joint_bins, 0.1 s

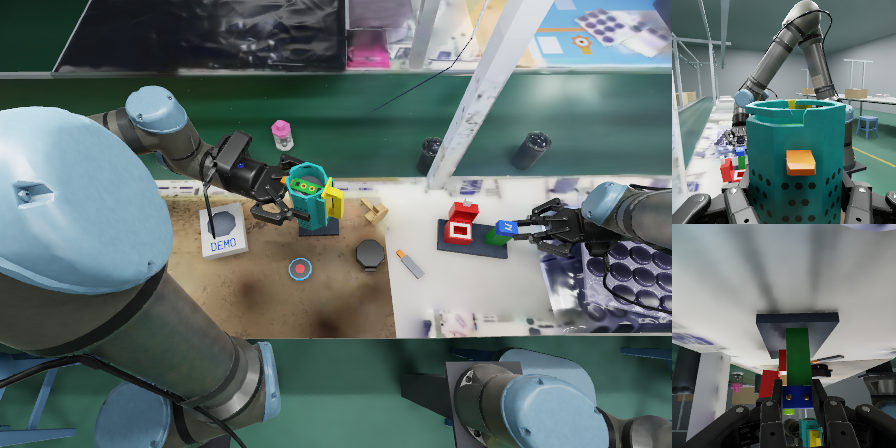R joints -120 -107 -125 -70 145 52, 358 -412 80, 12 86 -50, -99 14 1, 30. L joints -73 -106 -112 -140 37 178, 355 50 234, -37 -93 0, -93 37 0, 69. Camera 72 7 749, 41 1 -91, 0 -100 -1

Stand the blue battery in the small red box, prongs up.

129 133 129 125 127 127 0 128 128 128 128 128 128 85
